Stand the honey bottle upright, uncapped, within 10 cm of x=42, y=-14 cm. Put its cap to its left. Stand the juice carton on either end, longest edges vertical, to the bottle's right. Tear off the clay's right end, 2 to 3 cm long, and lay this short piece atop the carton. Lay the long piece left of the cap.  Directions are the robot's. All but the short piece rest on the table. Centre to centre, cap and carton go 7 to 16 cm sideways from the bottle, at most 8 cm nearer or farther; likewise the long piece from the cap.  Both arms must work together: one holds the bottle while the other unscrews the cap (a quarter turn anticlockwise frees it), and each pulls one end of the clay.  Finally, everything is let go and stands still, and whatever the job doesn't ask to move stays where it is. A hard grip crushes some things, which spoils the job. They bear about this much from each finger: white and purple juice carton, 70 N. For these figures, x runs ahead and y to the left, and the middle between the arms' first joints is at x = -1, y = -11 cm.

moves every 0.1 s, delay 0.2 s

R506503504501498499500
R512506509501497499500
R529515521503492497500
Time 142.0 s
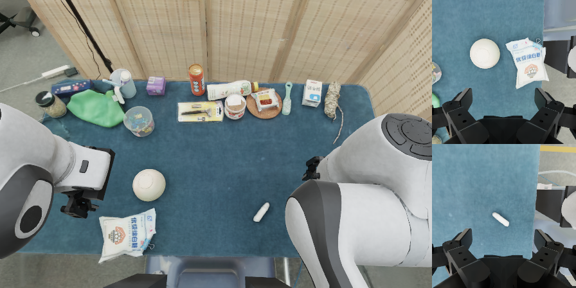C567 R559643278501600496497496400085e554556163 L434639283497600501492500400085e428557164

R545524531504488496500
R561535541504485494500
R571543547504482493500
R575547551503481492500
R576548554503480491500
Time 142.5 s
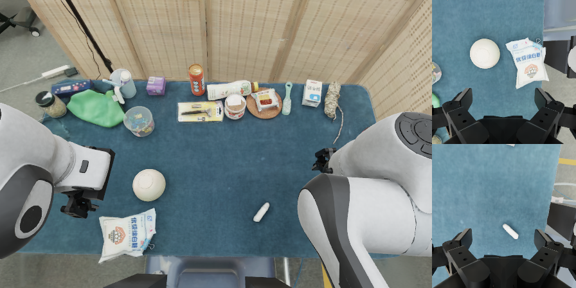C567 R570647286505600504508504400085e555553169 L434639283497600501492500400085e428557164

R577547557502479491500
R578545559502479490500
R579545561502479489500
R580546561502479488500
R581547561501479487500
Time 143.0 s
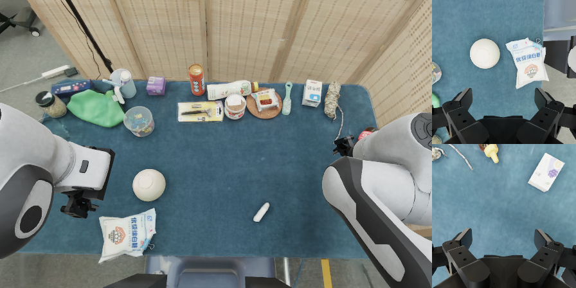C567 R596662304512598515532510406085e559549193 L434639283497600501492500400085e428557164

R580548562501480487500
R580548563501480487500
R580549564501480487500
R577549561501482487500
R572549559501483488500
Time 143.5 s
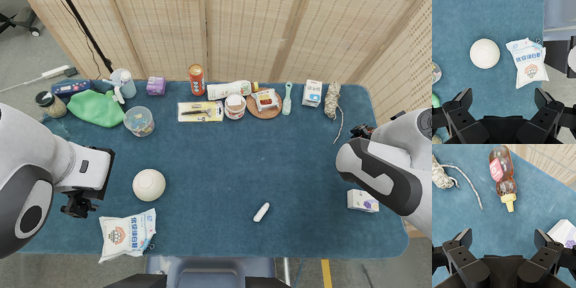C567 R626676325523594524558507419085e567555225 L434639283497600501492500400085e428557164

R557547549501486491500
R544544541501489493500
R527538529501493496500
R515532520501496498500
R508524514
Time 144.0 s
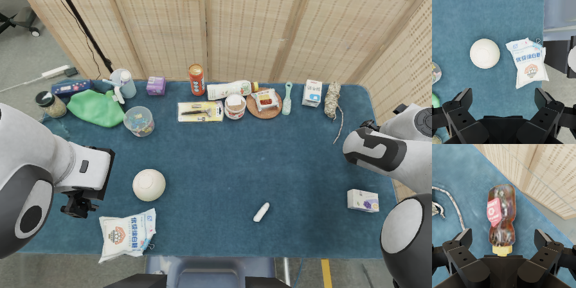C567 R645689337529591529570500429085e576566244 L434639283497600501492500400085e428557164

R505517511
R504510508
R505507507
R504505506
R504505506
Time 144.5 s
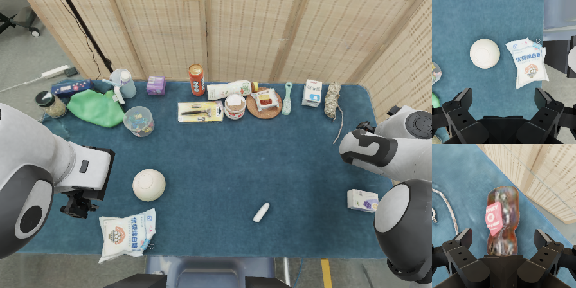C567 R647696340529591529572499430085e579572249 L434639283497600501492500400085e428557164

R504506505
R504506505
R504506504
R503505504
R502503503
hold
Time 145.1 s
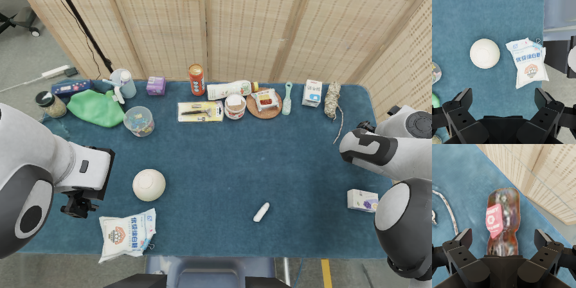C567 R648697341529591530572500431085e580573250 L434639283497600501492500400085e428557164

hold
R499498500
R499498499
R499498498
R499498498
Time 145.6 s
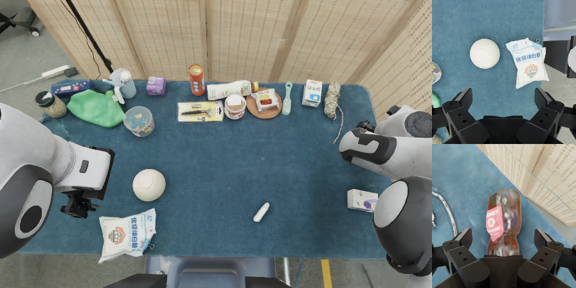C567 R648698342529591531572500431085e580574251 L434639283497600501492500400085e428557164

R499499498
R499499498
R499499498
R499499498
R499499498
R499499498
R499499498
R499499498
R499499498
R499499498
R500501499
R501503500
R504509503
R507514506
R510521510500501500500
R512527514
R514531517
R514532520
R513530519
R513527519
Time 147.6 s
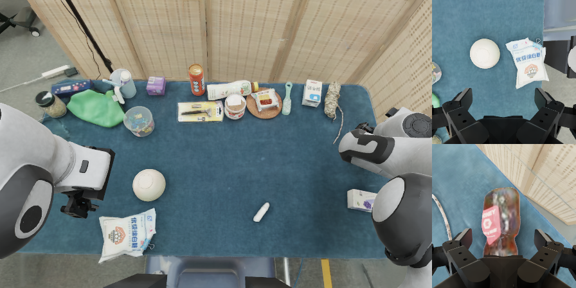C567 R650703343529591529572500430085e582577253 L434639283497600501492500400085e428557164

R511521517
R510517515
R508512513
R506509512
R505508511
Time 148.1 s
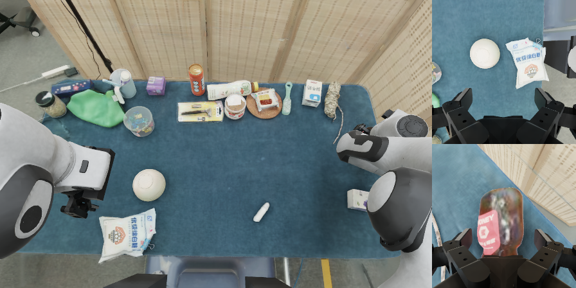C567 R652709345529591529572500430085e585582257 L434639283497600501492500400085e428557164

R505507510
R505507510
R505507510
R504507509
R503506506
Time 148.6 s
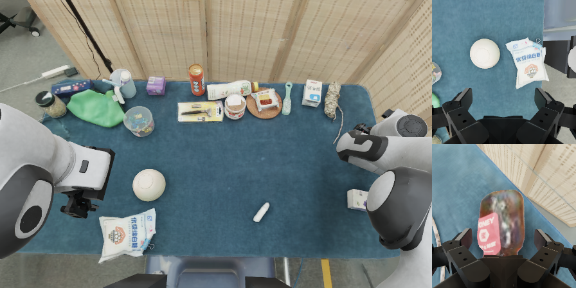C567 R653709346529591530572500430085e585584257 L434639283497600501492500400085e428557164

R502504504
hold
hold
R499497499
R499497498
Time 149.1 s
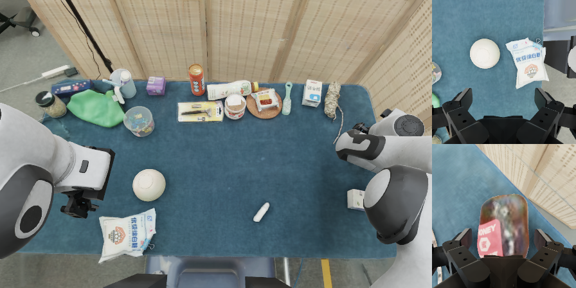C567 R654712348530591530572500430085e586586259 L434639283497600501492500400085e428557164

R498498498
R498498498
R498498498
R498498498
R498498498
R498498498
R498498498
R498498498
R498498497
R498499497
R498500497
R499500498
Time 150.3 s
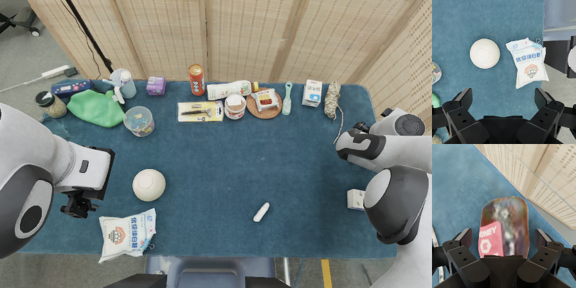C567 R654711348530590531571500430085e586586259 L434639283497600501492500400085e428557164

hold
hold
hold
hold
R500500500499500500460
R500500500499500500460
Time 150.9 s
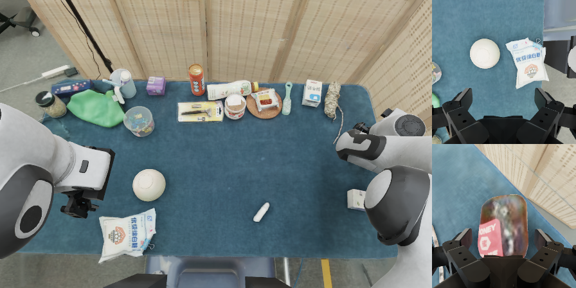C567 R654711347530591531571500430085e586585258 L434639283497600501492500400085e428557164

R500500500499500500460
R500501500499500500460
R500500500500501500460
R500501500500501500460
R500496500500500500460
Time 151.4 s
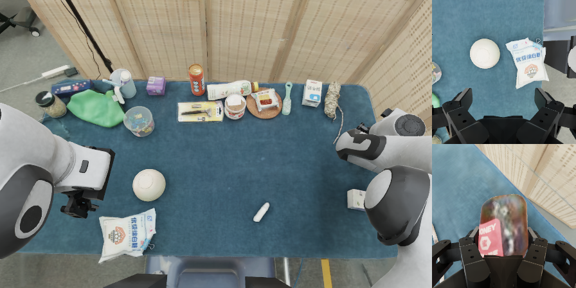C567 R654711347529591530571500430058e586585258 L434639283497600501492500400085e428557164

R501491500499500500460
R498478499
R497466499500500501490
R484458496500501505490
R470455491499503510490
